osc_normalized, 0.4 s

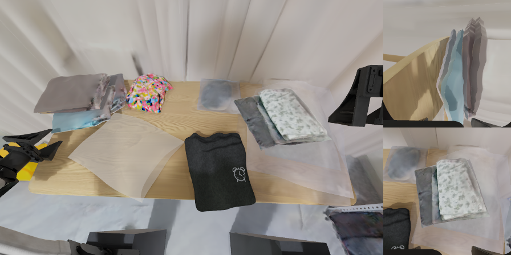R 303 -290 302, 65 1 -76, 0 -100 0, 73. L 358 577 64, 97 -7 -23, 23 -2 97, 63. Camera 98 46 571, 54 2 -84, 4 -100 0

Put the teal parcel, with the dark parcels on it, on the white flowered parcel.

[0.000, 0.000, 0.000, 0.000, 0.000, 0.000, -0.99, -0.001, -0.001, -0.008, -0.006, 0.002, 0.006, -0.73]
